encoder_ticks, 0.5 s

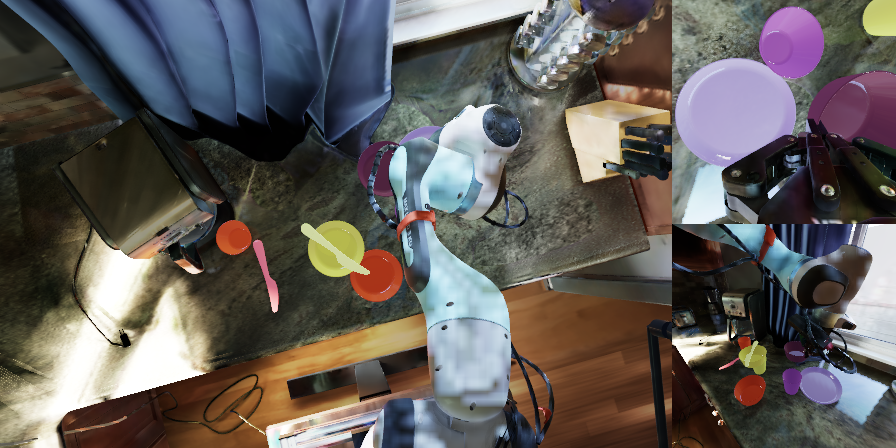R joints -21 21 0 -98 17 116 -19, 618 -184 146, 5 26 -97, 20 95 26, 2. Camera 461 27 1300, 7 -2 -100, -24 -97 0
1806,2291,2043,932,2241,3369,1837,2

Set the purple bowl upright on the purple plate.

1710,2439,2023,1114,2243,3308,1721,0
